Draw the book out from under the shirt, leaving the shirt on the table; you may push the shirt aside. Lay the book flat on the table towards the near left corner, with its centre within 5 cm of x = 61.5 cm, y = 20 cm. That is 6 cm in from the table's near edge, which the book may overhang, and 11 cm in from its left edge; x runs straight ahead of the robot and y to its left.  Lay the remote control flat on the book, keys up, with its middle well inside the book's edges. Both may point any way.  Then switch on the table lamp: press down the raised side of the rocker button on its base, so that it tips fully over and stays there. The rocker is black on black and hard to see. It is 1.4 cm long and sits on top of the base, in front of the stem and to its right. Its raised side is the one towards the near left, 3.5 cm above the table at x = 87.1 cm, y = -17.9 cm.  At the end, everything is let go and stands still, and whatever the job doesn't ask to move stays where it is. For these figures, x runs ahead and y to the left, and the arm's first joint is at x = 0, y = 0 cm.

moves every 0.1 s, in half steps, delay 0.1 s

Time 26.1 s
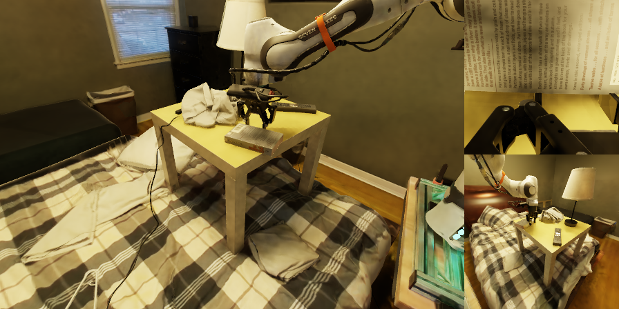C534 R523596437502600498412502548062e626492393

R498498468504512504500
R497500470504512504500
R497500472504510504500
R497498472504510504500
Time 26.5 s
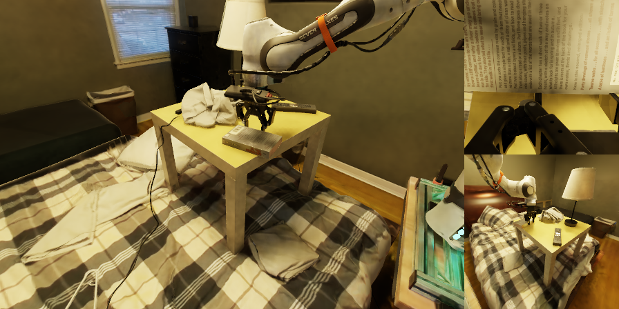C534 R522596433502600498414502551062e626491392

R497498472504510504500
R499498478504508504500
R501498482504508504500
R503498486504506504500
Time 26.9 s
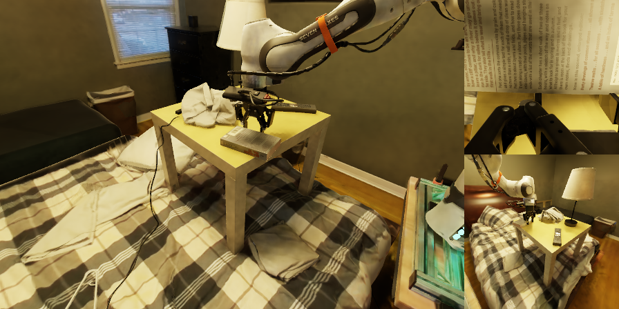C534 R521596431501600498415502552062e625491391

R504498490504506504500
R504498490504506504500
R504498490504506504500
R506498490
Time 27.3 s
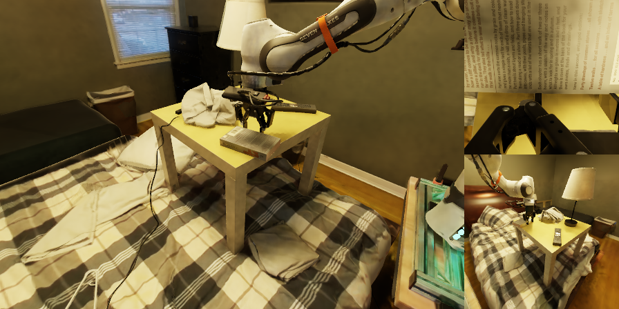C534 R521596431501600499416501554062e626491391

R506498492
R504498496
hold
hold
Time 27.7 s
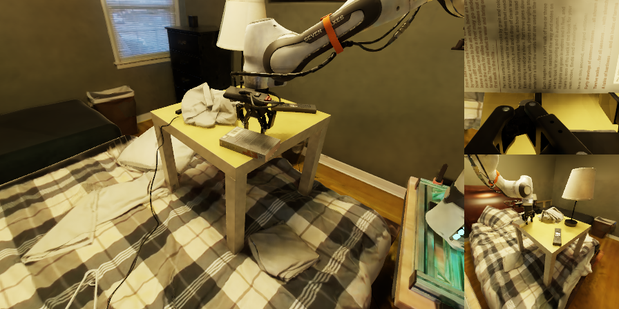C534 R521596429499600500417500555062e627490389

R500502504
R498502506
R498502504
R498502504
R498502504
R498502504
R498502504
R505480516
R515458529
R528444545500486498518
R541436556498474498518
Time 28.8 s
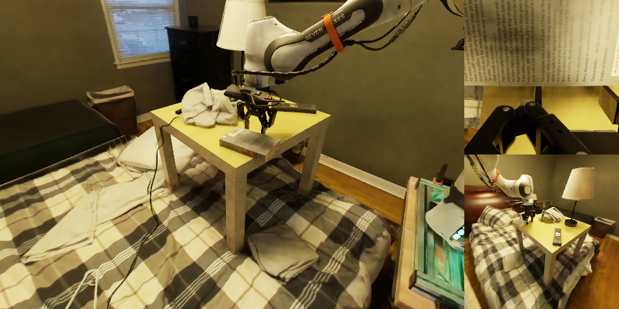C534 R522594431499600501417499556063e628489389

R551446559498460496516
R553460555496452496506
R554472549496446496500
R552482545496444496500
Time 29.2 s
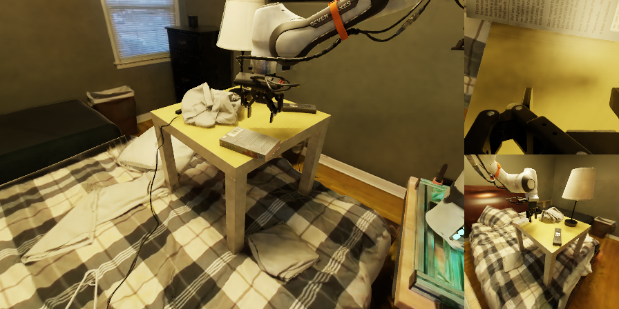C534 R528587441499600502408498540081e632487390

R554484541496442498500
R556486539496442498500
R558484537496442498500
R558482537496442498500
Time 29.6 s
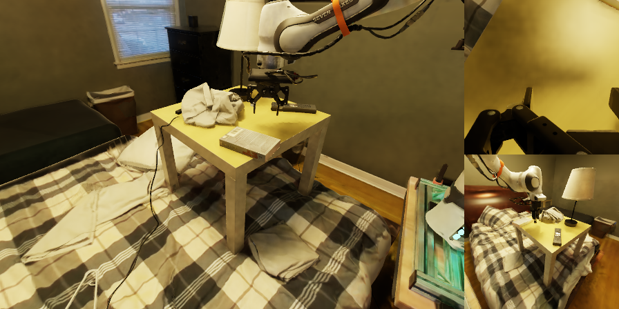C534 R534586449499600502401499514080e635486392

R556482537496442498500
R556482535496440498500
R556484535494440498500
R556484535494442498500
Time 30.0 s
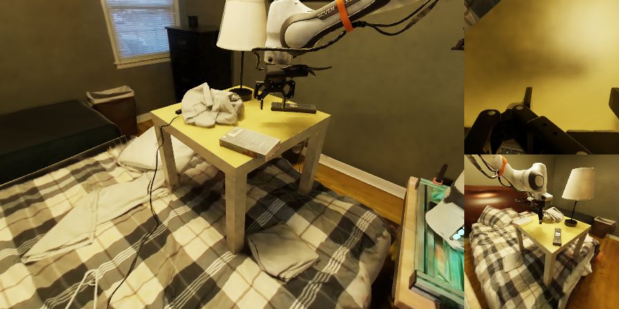C534 R540584457499600502401500486080e638485393

R556484535494442498500
R554484533494442498500
R554484533494442498500
R552484533494442500500
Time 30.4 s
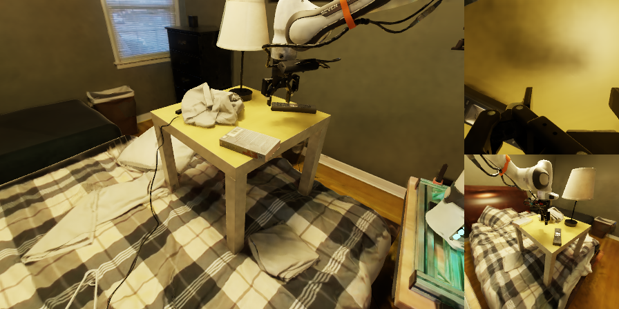C534 R547582465500600502409501459080e640484394

R552482533494442500500
R552482533494442500500
R552482533494442500500
R550482533494440500500
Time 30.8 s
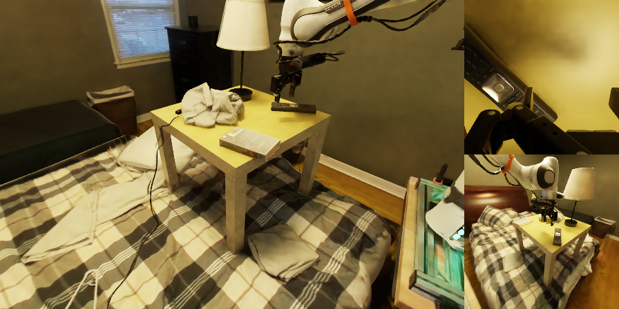C534 R554581473500600503424502436080e643484395

R548482532492440500500
R548482532492442500500
R546482534492442500500
R540480532492446502500
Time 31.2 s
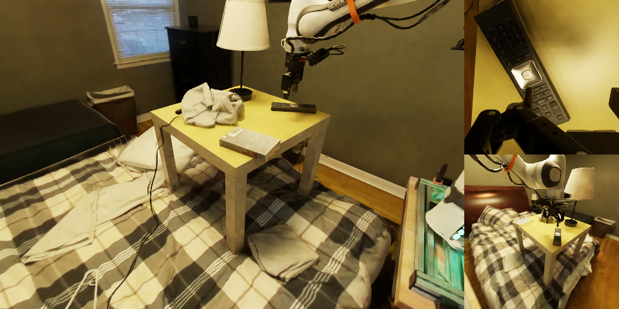C534 R562580480501600503445503417080e645484396

R529482523494458502500
R523482519494464502500
R517482515494468502500
R515484513494472502500
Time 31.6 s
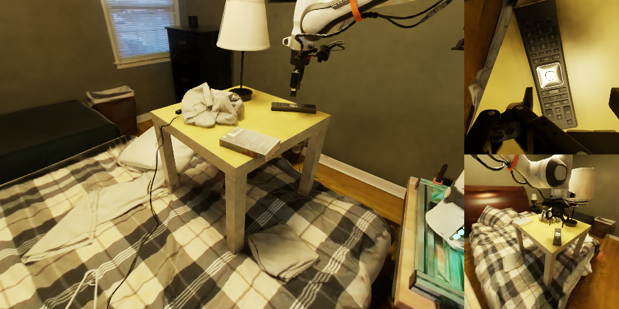C534 R567579485501600503463503407080e646483397

R513484511492476502500
R512486509492480502500
R510486508492480502500
R509486510494480502500
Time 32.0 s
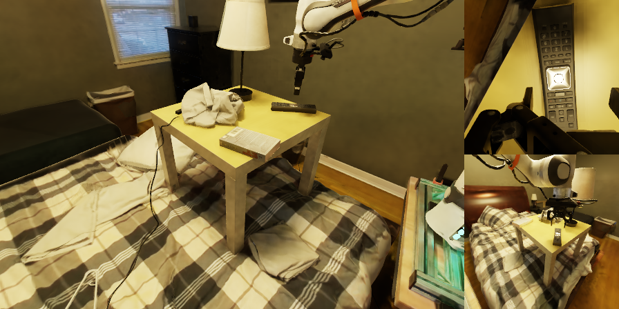C534 R569578487502600502474503404080e647483398

R506488506494486502500
R504490506494486502500
R504490504494488502500
R502490504494490502500
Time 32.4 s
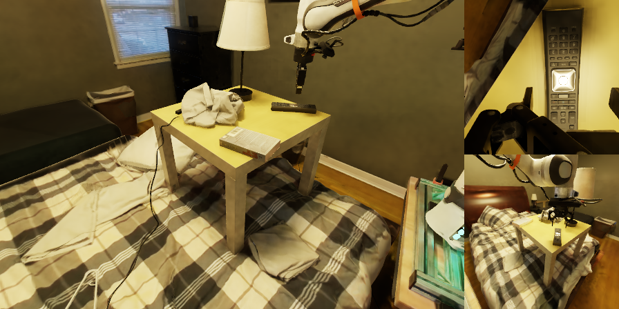C534 R570577488502600503480503402080e647483398

R502492502494492502500
R500492500494494502500
R498492500492496502500
R498492498492496502500
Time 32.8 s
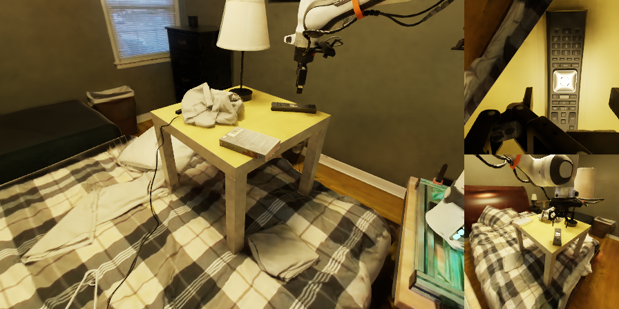C534 R571577489502600503482503402080e647483398

R498492500494496504500
R496494502494498504500
R496498502
R496502500
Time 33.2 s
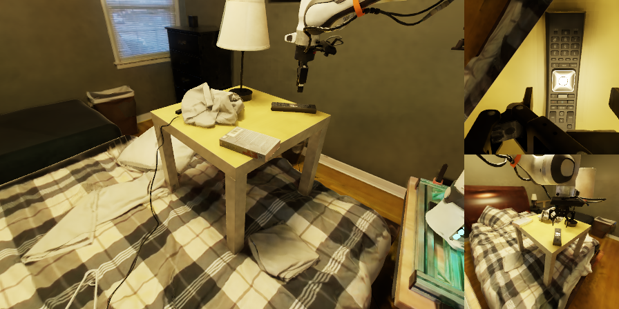C534 R571576489501600500483500401080e647484399

R494504500
R494504500
R496502498
hold
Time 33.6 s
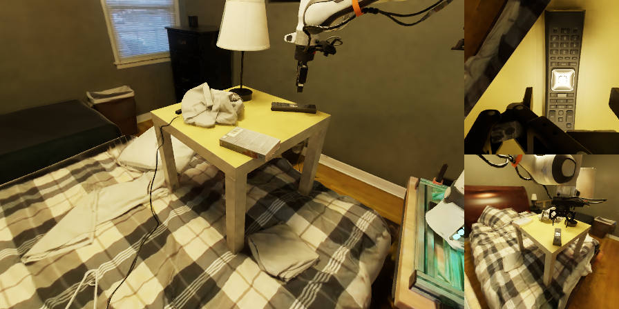C534 R571576489500600499483499401080e647484399

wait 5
R494520502
R490542504
R486564505
R482578507
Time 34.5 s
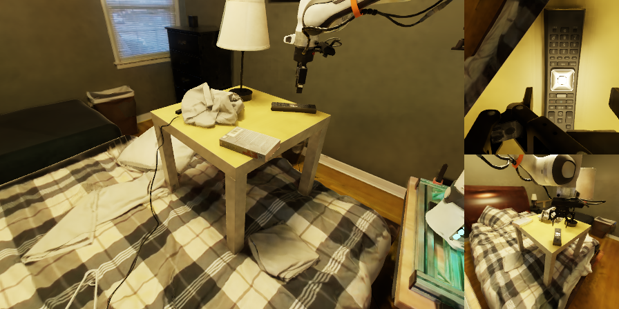C534 R570578489500600498484498401080e647485400

R484564507504504500500
R488558505
R492548504506504500500
R496544504506502500500
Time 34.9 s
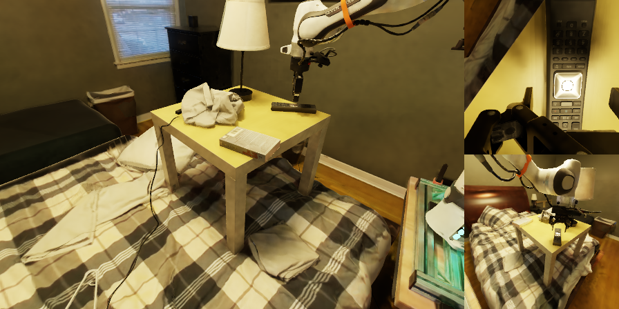C534 R568587489501600497483497401080e644487404

R498534502506502500500
R498532502506502500500
R498528502506502500500
R500528502508502500500
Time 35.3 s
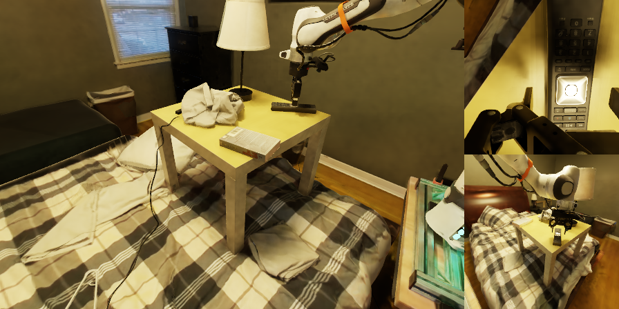C534 R568591490500600497483497401080e643488405

R500528502508502500500
R500526500506502498500
R502524500506502498500
R502524502506502498500
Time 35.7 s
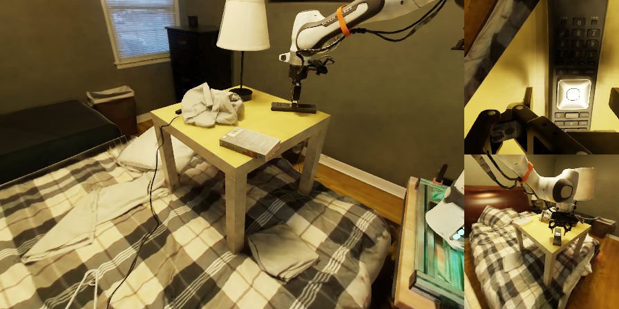C534 R568594489500600497483497401080e643489406

R500520502508502498492
R500516502508502498492
R502512502508502498493
R502510502508502498500
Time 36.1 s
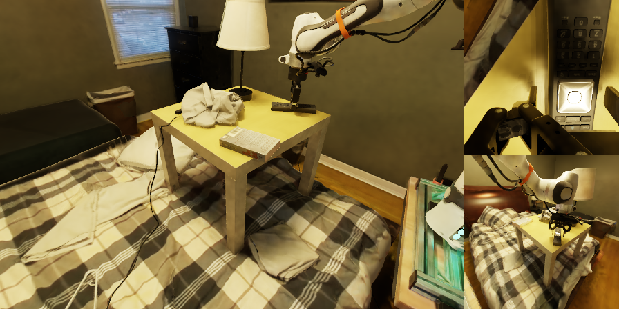C534 R568596489500600496483496401071e643489406

R502510502508502498500
R502510502508502498500
R504508500506500498500
R504504500
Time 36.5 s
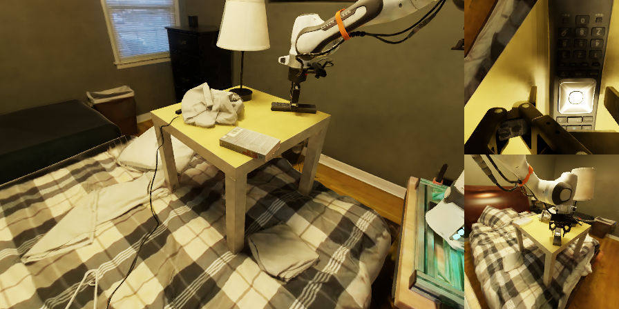C534 R567597490500600498483498402071e642489406

R506498500
R506496502
R506494500500500500460
R504494500500500500460
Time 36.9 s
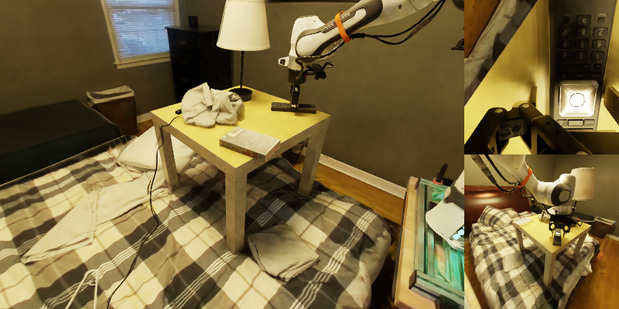C534 R567598490500600499483500402071e642489406

R504494498500500500460
R502496496500500500460
R502498496500500500460
R500498498500500500460
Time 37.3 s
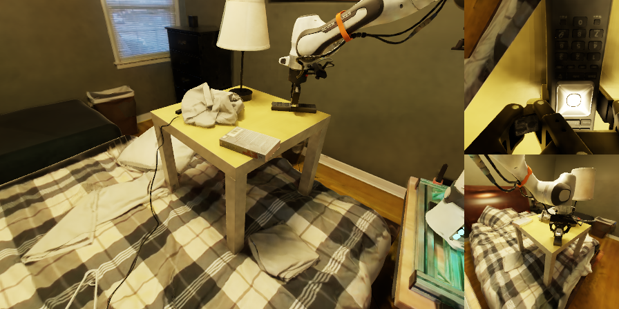C534 R568597490500600500483500402050e642489405

R498498500500500500460
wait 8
R500472502
R500444502
R491402488
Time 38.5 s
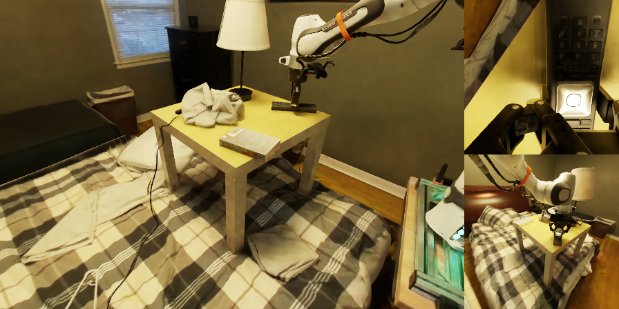C534 R568596490500600500483500402050e643488404

R485370473
R468386448498506500490
R457416430496512500490
R448452417494516500490
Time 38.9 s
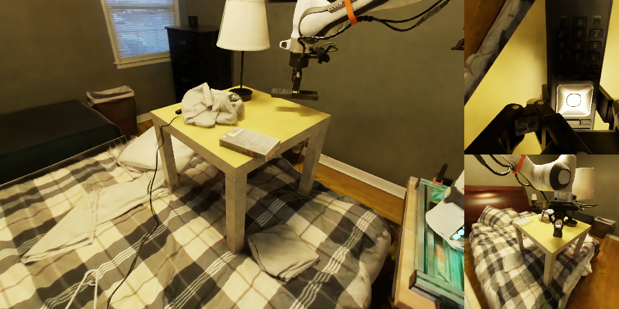C534 R566580487500600502481502402050e645485400

R457480432494512500490
R457498430494512500490
R459504428494514500490
R456506418494516500490
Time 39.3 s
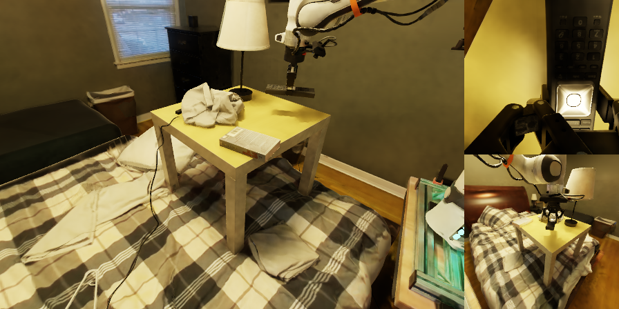C534 R558575477500600502474502403050e645483395

R464504426494512500490
R464500422496512500490
R462500420496512500490
R458500416496514500490
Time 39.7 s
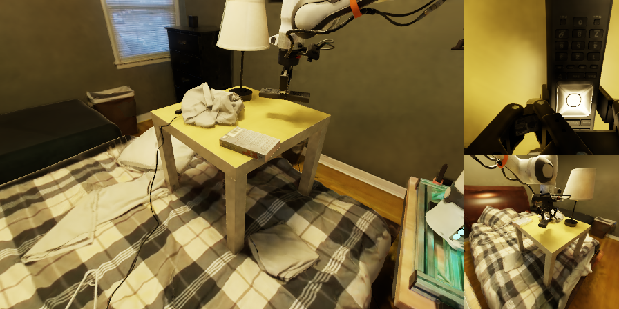C534 R551575467500600501468501405050e643483393

R465500428496510500490
R464500426496512498490
R464502426498512498490
R458502418498514498490
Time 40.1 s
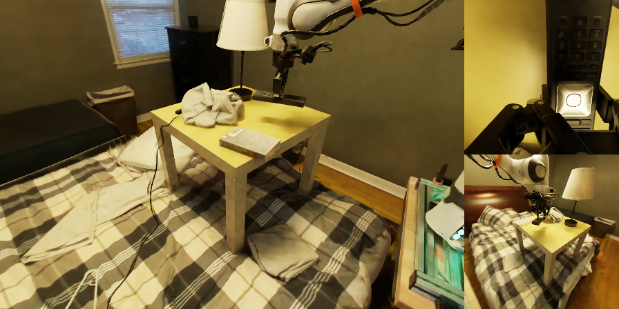C534 R544575457500600501462500407050e642482391

R467502430498510498490
R467502430498512498490
R465502430498512498490
R460502424498514498490
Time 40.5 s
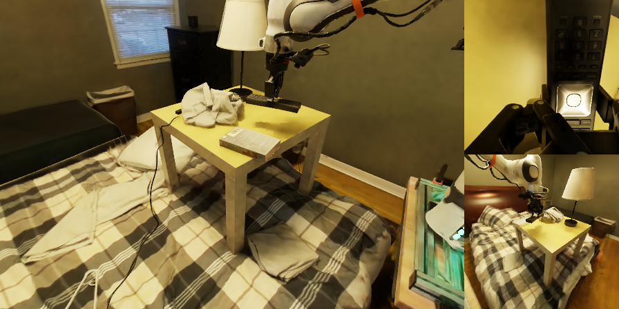C534 R537575446499600500456500410050e641482389

R467502436498510496490
R463504434500510496490
R459506432498512496490
R452508426498514496490
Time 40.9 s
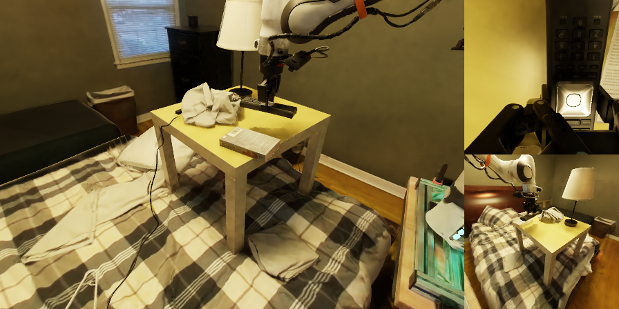C534 R532574437499600500451500413050e640482387

R459508440498512496490
R455518442498508496490
R454524448498506496490
R454530452496506496490
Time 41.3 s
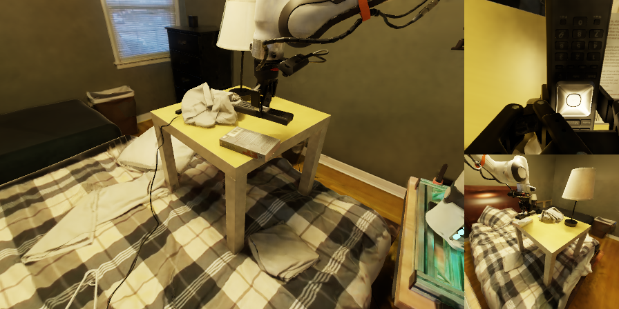C534 R526575425499600501446500416050e638483385

R458528462
R459528470
R465526478
R467524482
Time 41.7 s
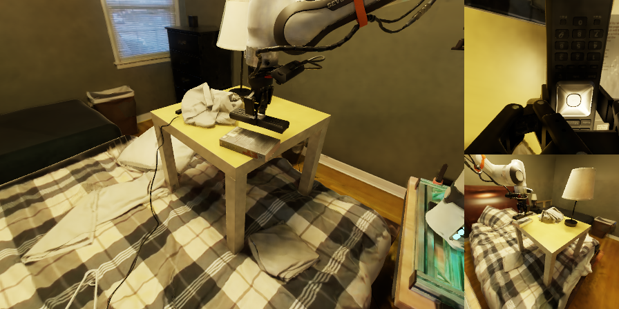C534 R522578418500600500444500417050e635484384

R469524484
R471522487
R471520489
R473518489
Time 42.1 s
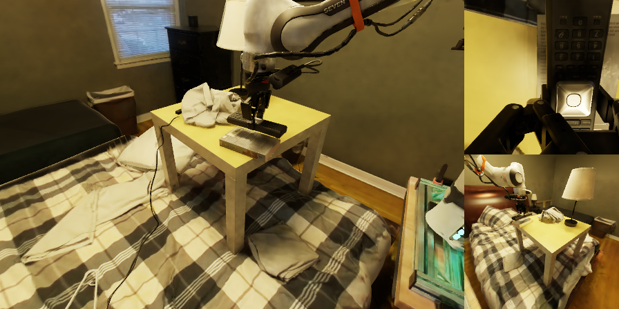C534 R520580416501600500444501417050e633485385

R473518489
R473518489
R476514493
R478512497
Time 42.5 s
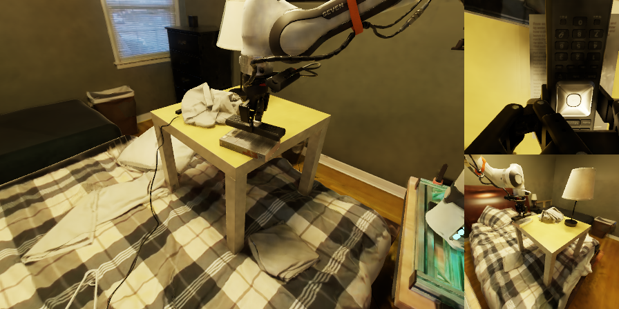C534 R519582414501600500444501417050e632485385

R480510499
R480508501
R480508501
R482508501
R484508499
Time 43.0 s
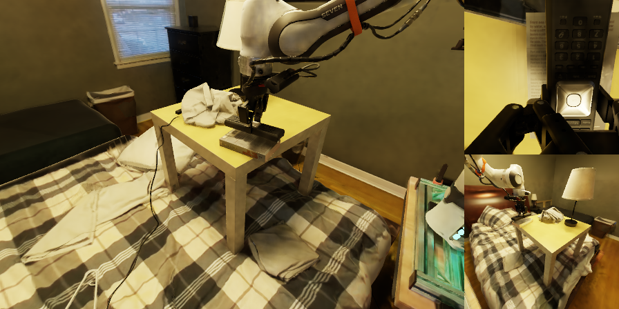C534 R518582414501600500444500417050e631486385

R490508502
R494504502
hold
R502496502
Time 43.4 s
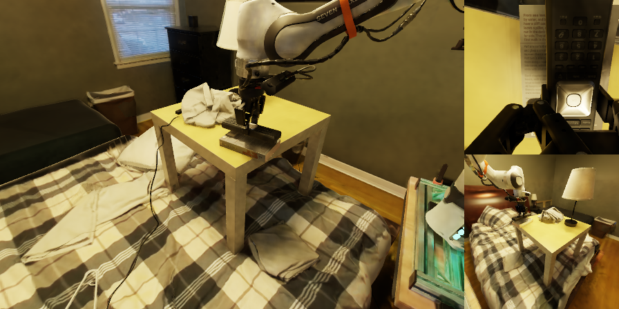C534 R516584413501600499444500417050e629487386

R506496500
R506496498
R506498498
R506498498
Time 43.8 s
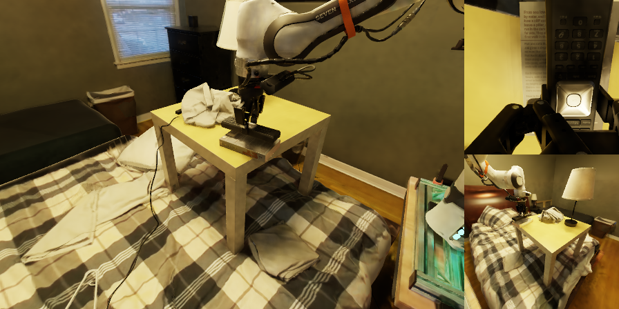C534 R516584414501600499444500417050e629487386

R506498498
R508498498
R508498498
R506510498
R506520498
R506526498
R504530500
R500532500
R496532502
R494532504
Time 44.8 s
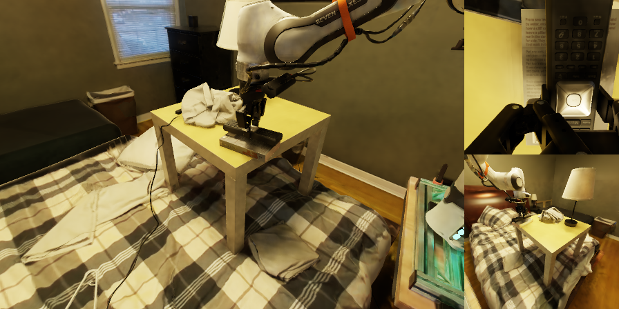C534 R518586413502600499444500417050e629488386

R492530504
R492528504
R492522504
R494518504
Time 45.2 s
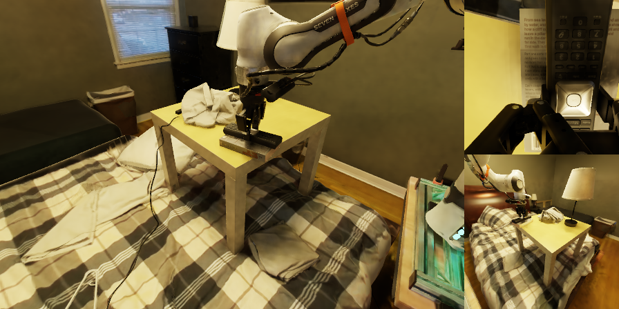C534 R517589413503600499444500417050e628488387

R494514504502502506526
R494512504502502506526
R494512504502502504526
R496510504502502504519
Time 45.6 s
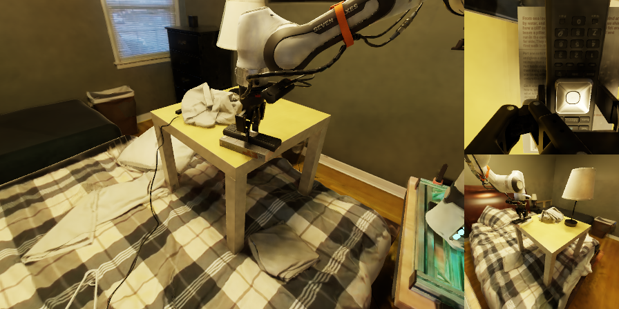C534 R517589413502600499444500417061e628488387

R498510504502500502510
R500510504
R502506504
hold
